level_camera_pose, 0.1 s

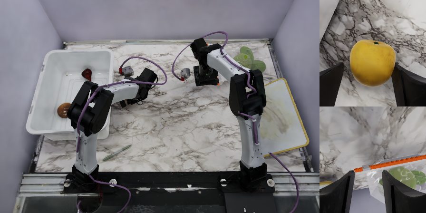R 233 898 658, 15 97 21, -10 -20 98, 45. L -159 942 583, -44 72 53, 85 14 51, 74. Camera 970, -1 87 50, 100 2 0
R558725415515597521490480598045 L460735396456572553585514551074

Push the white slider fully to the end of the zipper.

R559725414515597520490481598046 L460735396456572553585514552074
